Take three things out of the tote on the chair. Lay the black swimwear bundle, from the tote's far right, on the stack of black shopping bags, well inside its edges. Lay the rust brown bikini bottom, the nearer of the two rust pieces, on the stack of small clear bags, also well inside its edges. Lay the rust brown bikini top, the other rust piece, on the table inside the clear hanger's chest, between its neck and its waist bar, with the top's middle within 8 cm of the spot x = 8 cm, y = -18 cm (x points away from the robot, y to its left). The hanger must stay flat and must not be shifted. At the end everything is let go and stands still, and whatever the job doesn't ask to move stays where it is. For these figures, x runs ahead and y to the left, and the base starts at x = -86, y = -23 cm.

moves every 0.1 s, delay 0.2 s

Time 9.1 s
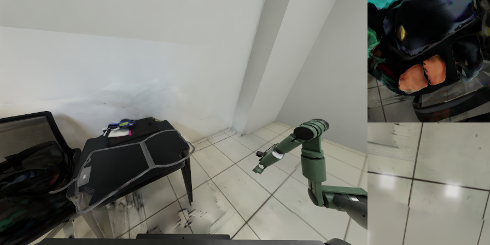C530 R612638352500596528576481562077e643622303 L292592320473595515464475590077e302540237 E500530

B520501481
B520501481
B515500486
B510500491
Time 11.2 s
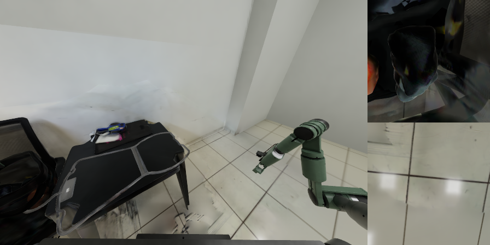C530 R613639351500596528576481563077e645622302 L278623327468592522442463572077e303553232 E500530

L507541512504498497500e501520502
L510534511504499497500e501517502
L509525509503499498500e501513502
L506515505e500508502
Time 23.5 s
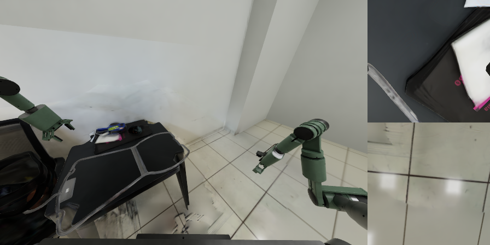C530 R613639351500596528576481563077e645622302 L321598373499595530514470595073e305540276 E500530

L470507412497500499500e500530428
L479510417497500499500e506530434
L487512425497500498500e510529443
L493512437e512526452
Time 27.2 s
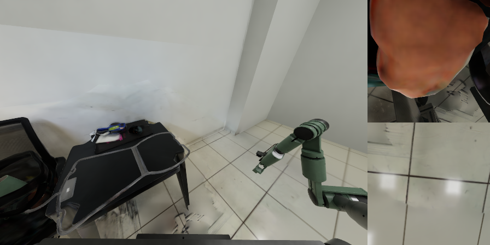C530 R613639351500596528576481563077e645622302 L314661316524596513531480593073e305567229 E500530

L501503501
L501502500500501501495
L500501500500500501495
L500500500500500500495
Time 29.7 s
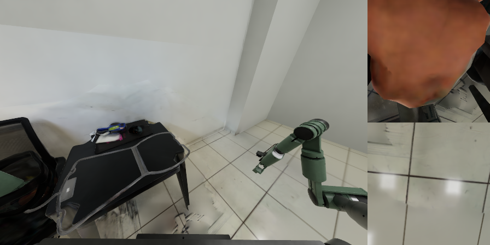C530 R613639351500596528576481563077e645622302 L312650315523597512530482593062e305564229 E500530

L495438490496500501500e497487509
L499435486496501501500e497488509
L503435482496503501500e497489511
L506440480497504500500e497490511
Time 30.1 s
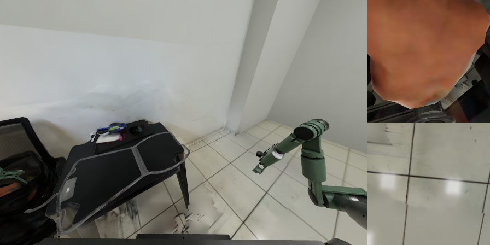C530 R613639351500596528576481563077e645622302 L309625311520598506530488595062e303559233 E500530

L506448479497504500500e497491510
L505457480497504501500e498493509
L504469484498503501500e498495507
L502483490e499498504
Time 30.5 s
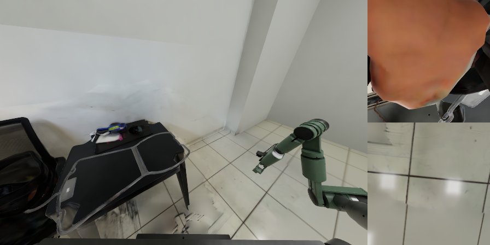C530 R613639351500596528576481563077e645622302 L311600302520598500535493594062e302555237 E500530

L501494497e500500501
hold
hold
hold
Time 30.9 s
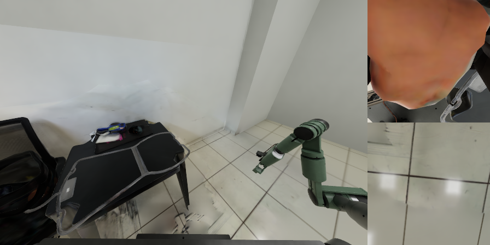C530 R613639351500596528576481563077e645622302 L312594299519598498536495593062e302554239 E500530

hold
L500500504500501499500e499498503
L501498517500503498500e498493514
L504495534501506497500e496487527
L507495550502508496500e497482540
L511496563502509495500e499479552
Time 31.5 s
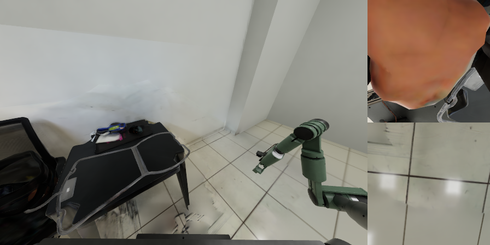C530 R613639351500596528576481563077e645622302 L312593304521598498539493592062e301551244 E500530

L515499574502510494500e503477562
L520504583502510494500e509478570
L524510588502509496500e516481576
L528516590503509497500e524484578
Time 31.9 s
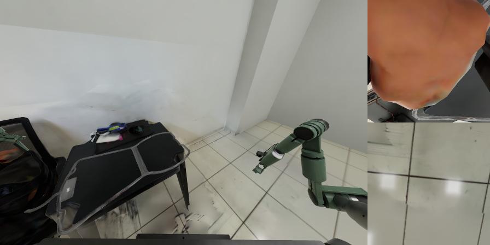C530 R613639351500596528576482563077e645622302 L318592333529596498551487585062e303543267 E500530

L532522590504509498500e531491578
L534532585503508500500e538497576
L534535579503508502500e543502570
L533536571504507503500e545506562
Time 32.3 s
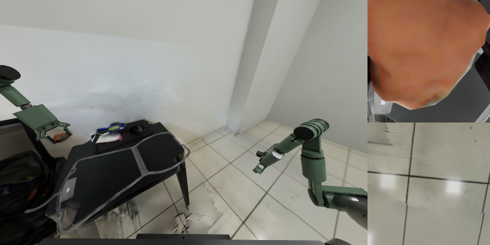C530 R613639351500596528576482563077e645622302 L330599372533594499561480576062e314537299 E500530

L532536561505506504500e544510552
L528533551504506504500e541512542
L524528540503506504500e538511535
L519521528503504503500e527509523
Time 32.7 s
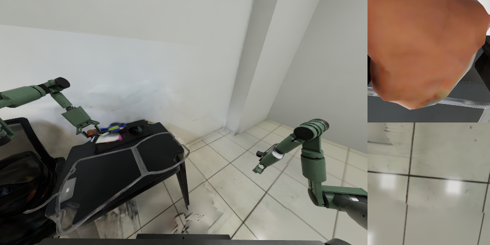C530 R613639351500596528576482563077e645622302 L344614402529596502570478568062e331539324 E500530

L510512516502502502500e515506512
L503504505e506502505
hold
hold
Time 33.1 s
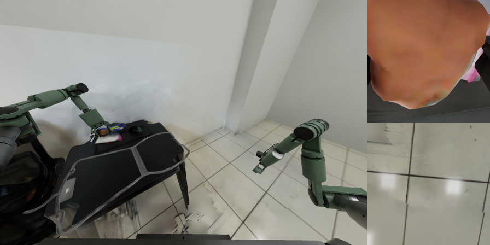C530 R613639351500596528576482563077e645622302 L352621412526597504574478563062e342542333 E500530

hold
hold
L499506500
L499512499
L499514498
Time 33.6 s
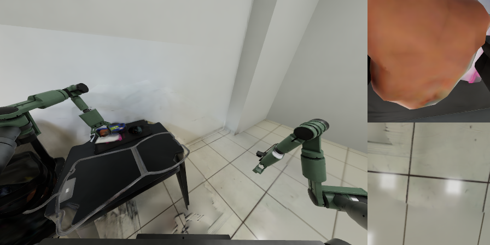C530 R613639351500596528576482563077e645622302 L352622412525597504575478563062e342543333 E500530

L498513498
L499508499
L500504500
L500503500
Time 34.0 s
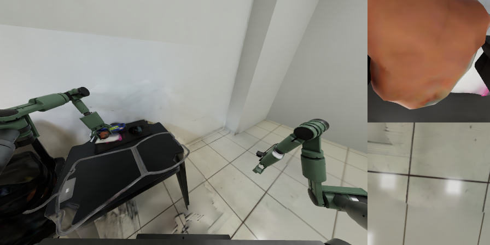C530 R613639351500596528576482563077e645622302 L350627412524597504575479563062e341545332 E500530

L500502500500500500514
L500501500499500500514
L501500500500500500512
L501500500500500500505
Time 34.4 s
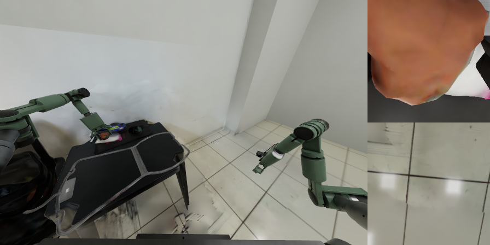C530 R613639351500596528576482563077e645622302 L350628412525597504574479563067e341545332 E500530

hold
hold
hold
L498495499
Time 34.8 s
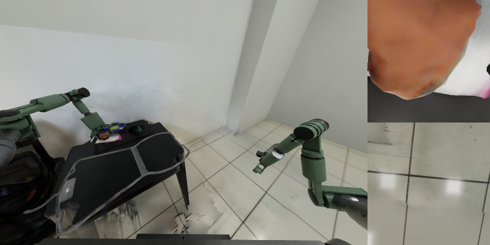C530 R613639351500596528576482563077e645622302 L351628412525597504574478563074e342545333 E500530

L497490499
L497488500
L497488500
L497487500
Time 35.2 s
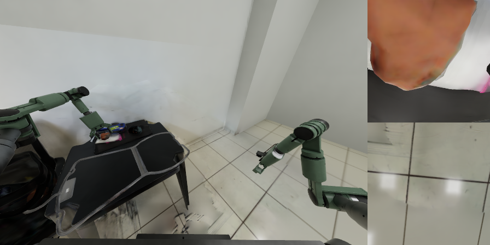C530 R613639351500596528576482563077e645622302 L351625412525597503574478563074e342544333 E500530

L497487500
L497488499
L497488500
L498493500
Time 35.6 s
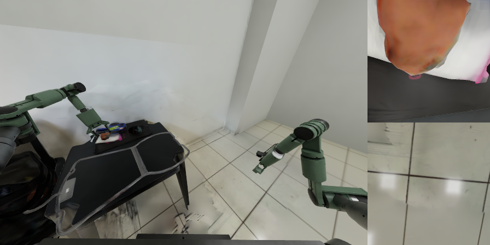C530 R613639351500596528576482563077e645622302 L348620411526597504574478563074e342542333 E500530

hold
hold
hold
L497498498e498499498
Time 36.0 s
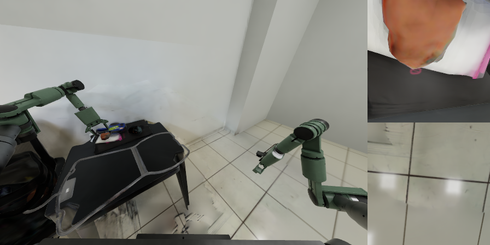C530 R613639351500596528576482563077e645622302 L348617411526597504574478563074e342541333 E500530

L487493490499497501500e489496492
L474485479497493502500e479491482
L462479468496489502500e471488474
L454475458496487503500e463487463
L447475448495485504500e458489454
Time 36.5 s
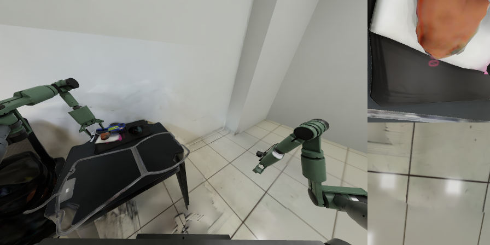C530 R613639351500596528576482563077e645622302 L340613405523597502570482569074e336538328 E500530

L444476439495482504500e457493446
L444479431496480505500e456498437
L446484425496480505500e460504432
L451490422497479505500e465511430
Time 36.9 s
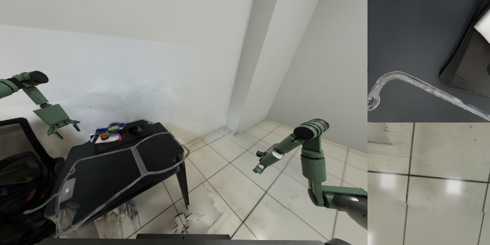C530 R613639351500596528576482563077e645622302 L317603381516599499550492586074e319535308 E500530

L458496422497478506500e471518429
L465503424498479505500e478524432
L472508428499480505500e485528435
L479511435500481504500e491530442
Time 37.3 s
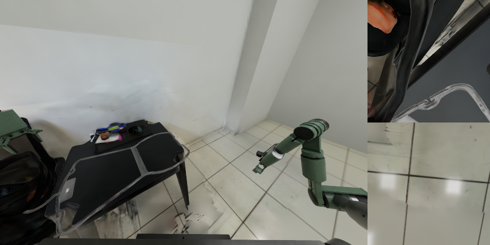C530 R613639351500596528576482563077e645622302 L297600348508600498519500598074e305540279 E500530

L486512445500483503500e496529452
L491512456500486503500e499526463
L495510468500490502500e501520473
L498507482500495501500e501512485
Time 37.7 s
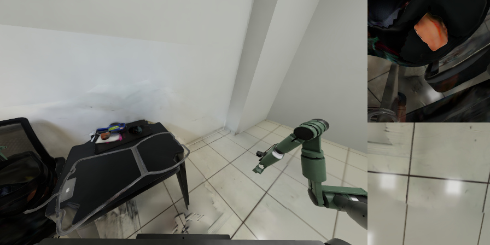C530 R613639351500596528576482563077e645622302 L288604321502600499491502600074e301551255 E500530

L499503494e500504495
hold
hold
hold
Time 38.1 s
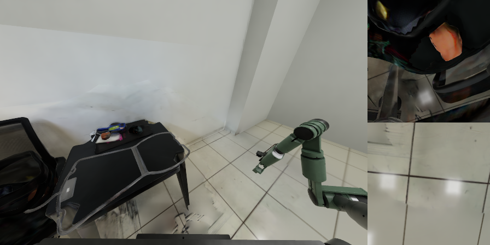C530 R613639351500596528576482563077e645622302 L287607314501600499484501599074e301556249 E500530

hold
L501504503500498500500e500499501
L503516511499493500500e500498503
L506533519498488500500e499497507
L509547523498485499500e499497508
L512556521498482499500e499496509
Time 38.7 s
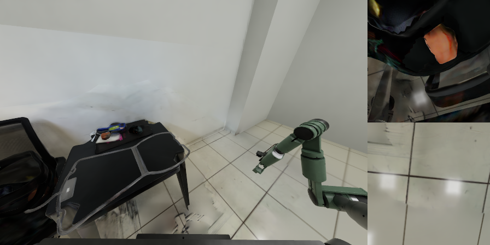C530 R613639351500596528576482563077e645622302 L288612318501600498476502597074e301556250 E500530

L515561516498480499500e499497509
L517562509497480498500e499498510
L516556503497482498500e499498510
L513543500498486498500e499499507
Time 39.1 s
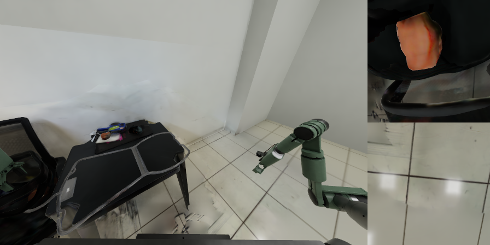C530 R613639351500596528576481563077e645622302 L293636326503600496448505585074e300554253 E500530

L508526498498492499500e500500504
L503509499e500500502
hold
hold
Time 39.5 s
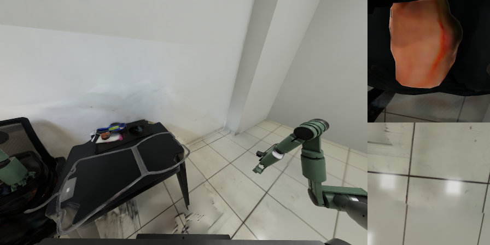C530 R613639351500596528576482563077e645622302 L298652326506600493434510575074e300554256 E500530

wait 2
L502506501
L504511502501500500500
L503507501
L501506500
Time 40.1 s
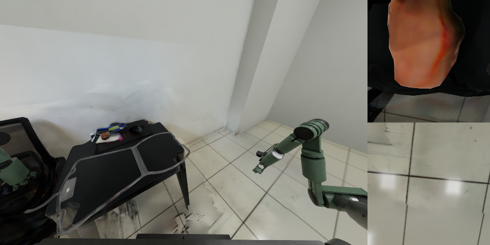C530 R613639351500596528576481563077e645622302 L299654326506600493434509575074e300554257 E500530

L500509500
L501510499
L501509499
L500505500
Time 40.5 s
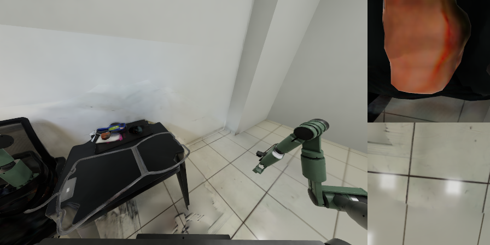C530 R613639351500596528576481563077e645622302 L300657327507600494434509575074e300554257 E500530

L500505500
L500507500
L500507499
L500505499
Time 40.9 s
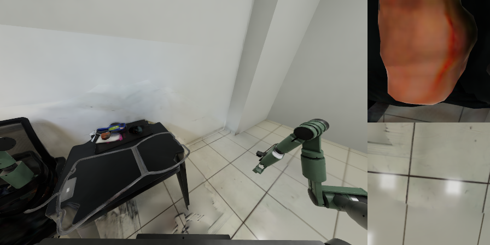C530 R613639351500596528576481563077e645622302 L300660326507600494434509575074e300554258 E500530

L500504500
L500502500500500500495
L500500500500500500495
L500500500500500500495
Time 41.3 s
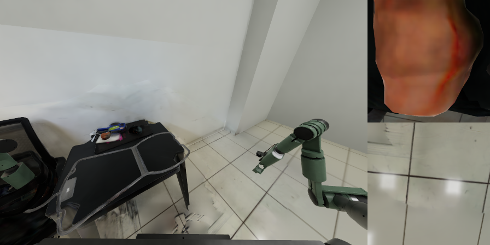C530 R613639351500596528576481563077e645622302 L300662326507600494434509575074e300554258 E500530

L500500500500500500490
L500500500500500500490
L500501500500500500490
L500500500500500500490
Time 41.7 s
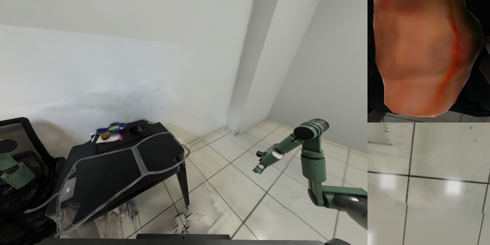C530 R613639351500596528576481563077e645622302 L300662326507600494434509575063e300554258 E500530

L500500500500500500490
L500501500500500500495
L500500500500500500495
L500495499500500500495
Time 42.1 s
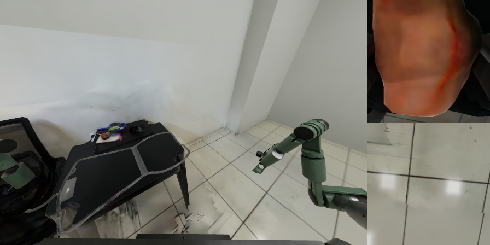C530 R613639351500596528576481563077e645622302 L300662326507600494434509575057e300554258 E500530

L499489499500500500505
L498488499
L499488499
L500493499
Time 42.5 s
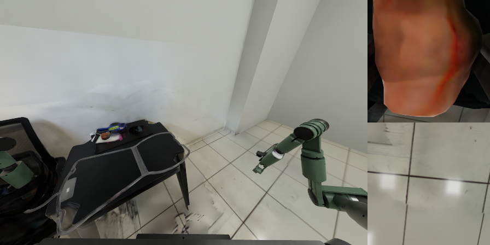C530 R613639351500596528576481563077e645622302 L300659326506600494434509575057e300554258 E500530

hold
hold
hold
L499496500e500500500
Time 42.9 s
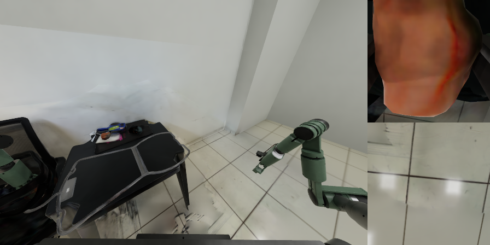C530 R613639351500596528576482563077e645622302 L300656326506600494434509575057e300554257 E500530

L497483503e500498501
L495467505e500496502
L495453505e500495503
L497442504500502499500e501495504
L500435500499503498500e501494505
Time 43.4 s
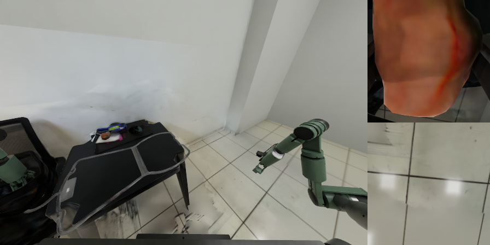C530 R613639351500596528576482563077e645622302 L298646327506600494434509575057e300553256 E500530

L504432495500503497500e501494505
L507433490501504496500e501495503
L508438485500505496500e500496504
L509446482500506496500e500497505
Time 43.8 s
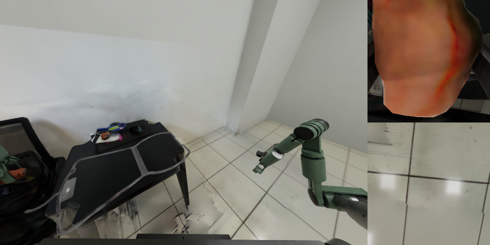C530 R613639351500596528576482563077e645622302 L298617326509599493438511577057e301551258 E500530

L509456483501506496500e500498503
L506468486501504497500e500499502
L503482491500502498500e500500502
L502494497e500500501
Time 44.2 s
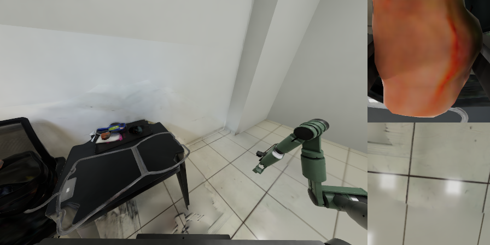C530 R613639351500596528576482563077e645622302 L302596318514599492445514582057e301549259 E500530

hold
hold
hold
hold
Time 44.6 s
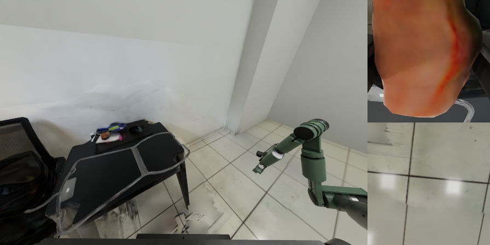C530 R613639351500596528576482563077e645622302 L302593317516598492446515583057e301549261 E500530

L505500509501505502500e500497505
L520500533502516506500e502487521
L544505558503529510500e506477542
L573517570503542511500e513472558
L600532564501550509500e521473570
L618548541497553504500e528480575
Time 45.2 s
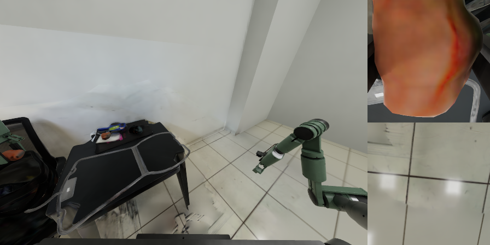C530 R613639351500596528576482563077e645622302 L317594335503600493475507597057e304543273 E500530

L623560510494553499500e534490573
L611560482492547496500e535499563
L585547468491536495500e531503549
L550529473493521497500e520504530
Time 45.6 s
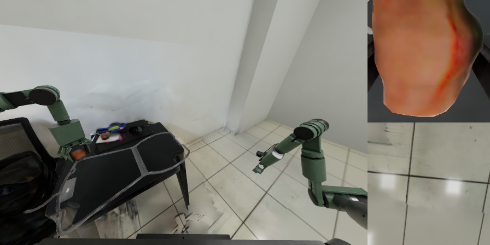C530 R613639351500596528576482563077e645622302 L367615347494600492551510585057e315535301 E500530

L517511489497507499500e508502511
L502502498
hold
hold
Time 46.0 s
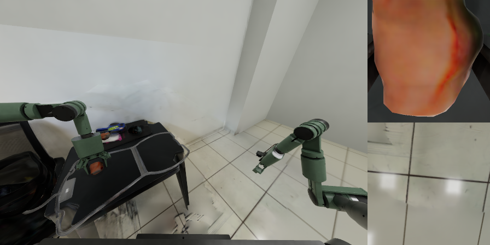C530 R613639351500596528576482563077e645622302 L385625338495599485573514567057e323536314 E500530

hold
L501506500
L501512501
L500513500
L500513500
L500509500
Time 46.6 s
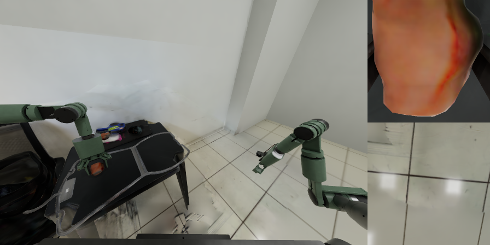C530 R613639351500596528576482563077e645622302 L385628339495599485572514568057e323537314 E500530

L500505500
L500503500501500500519e498507499
L500501499501500500519e498507499
L500501499500500500515
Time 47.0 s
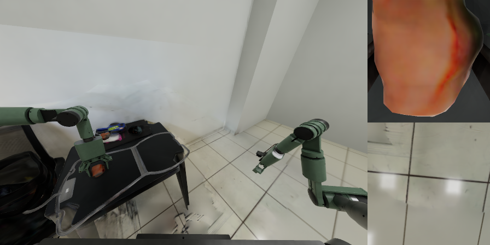C530 R613639351500596528576482563077e645622302 L385631339495599486572514568058e323538314 E500530

L500500500500500500506
hold
hold
hold
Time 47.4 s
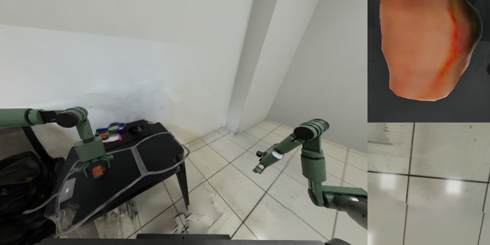C530 R613639351500596528576482563077e645622302 L385632338495599486572513568074e322539314 E500530

L501495501
L501489502
L501487502
L501487502
L501487502
L501487502
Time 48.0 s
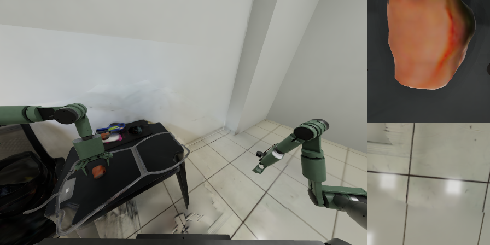C530 R613639351500596528576482563077e645622302 L385627339494599486572514568074e322538314 E500530

L501488502
L501488502e501503502
L501487502e501504502
L500488501
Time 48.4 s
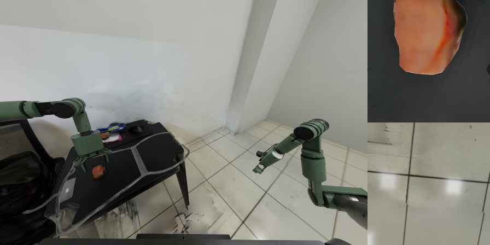C530 R613639351500596528576482563077e645622302 L385622340494599487572513568074e323537314 E500530

L500487501
L501487502
L501493501
hold
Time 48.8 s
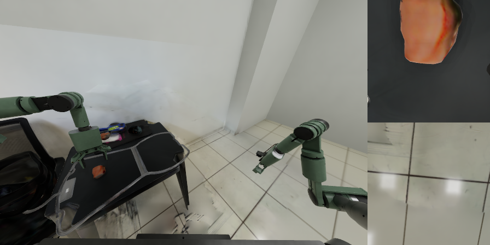C530 R613639351500596528576482563077e645622302 L385616341494599486572514568074e323537315 E500530

hold
hold
hold
hold
